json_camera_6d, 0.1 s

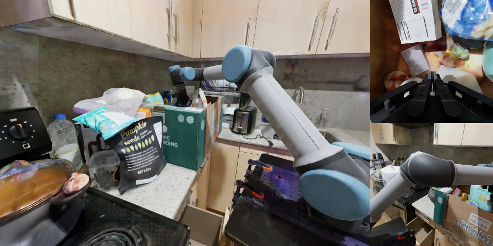R 10 -80 1024, 26 88 40, -96 19 21, 2. Camera 885, 1 -95 -31
{"arm": {"position": [0.010, -0.080, 1.024], "rotation": [-0.107, 0.438, -0.892, -0.959, 0.191, 0.209], "gripper": 0.002}}

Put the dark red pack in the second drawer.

{"arm": {"position": [-0.001, -0.022, 1.060], "rotation": [-0.182, 0.467, -0.865, -0.935, 0.191, 0.299], "gripper": 0.002}}
